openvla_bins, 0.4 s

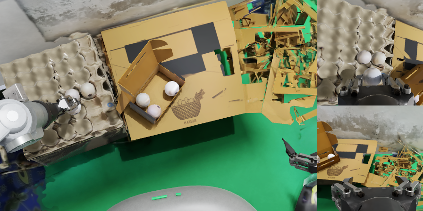R 347 65 1017, -30 -57 76, 93 -36 10, 97. L -237 2 1141, 24 -11 96, 83 -49 -27, 42. Camera 1382, 0 -25 -97

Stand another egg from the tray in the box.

128 128 128 128 128 128 255 168 149 118 125 118 112 91
